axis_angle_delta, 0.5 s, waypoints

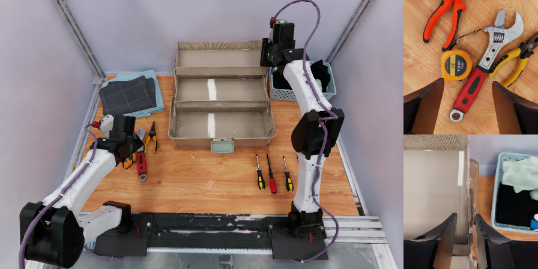R 606 -228 229, 84 1 -55, 2 -100 0, 26. L 260 317 98, 52 38 -76, 67 -74 9, 66. Camera -114 12 854, 50 2 -86, 2 -100 -2

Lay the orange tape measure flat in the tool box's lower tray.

right rotation: 0.15 -0.99 -0.01 0.1; gripper: 2.6
left position: 0.4 2.9 -2.3; rotation: 0.62 0.78 -0.08 6.0; gripper: 6.6
